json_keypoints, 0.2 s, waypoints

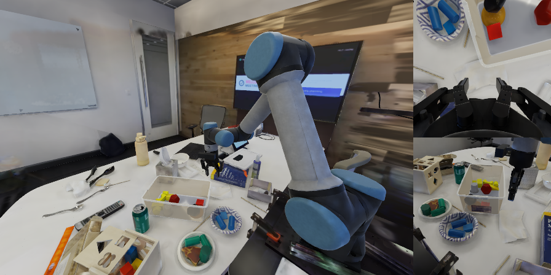R 542 -63 143, -11 -1 -99, 94 32 -11, 54. Camera 75 534 645, 62 -71 -34, -74 -67 3
{"arm": {"points": [554.7, -62.1, 262.8, 506.8, -74.8, 147.4, 576.6, -51.1, 139.6]}}

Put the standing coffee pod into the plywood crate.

{"arm": {"points": [585.1, 18.1, 276.6, 544.1, 1.4, 159.0, 609.7, 36.1, 154.7]}}
